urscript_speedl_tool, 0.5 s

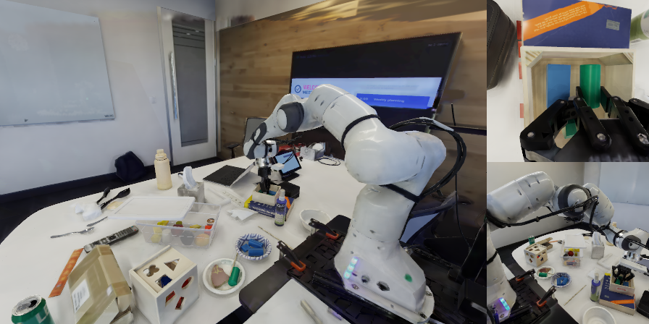R 153 583 1069, 14 95 -29, -40 -21 -89, 30. Camera 658, 1 34 94, 100 -3 0

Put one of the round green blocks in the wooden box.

speedl(in_tool([-0.001, 0.000, 0.001, 0.00, 0.01, 0.00]), a=5)
rq_move(131)
